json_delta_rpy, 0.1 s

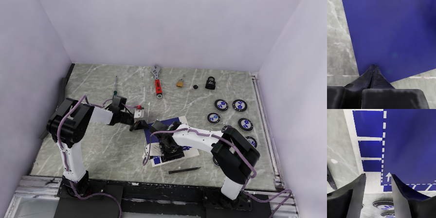R 191 -91 31, 3 3 -100, 94 34 4, 39. L 319 62 20, 2 -92 -40, -100 -2 -1, 0. Camera -133 -42 920, 53 3 -85, 6 -100 1

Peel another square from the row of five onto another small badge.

{"right": {"rotation": {"roll": 0.1, "pitch": -0.1, "yaw": -0.1}, "grip": 0.47}}
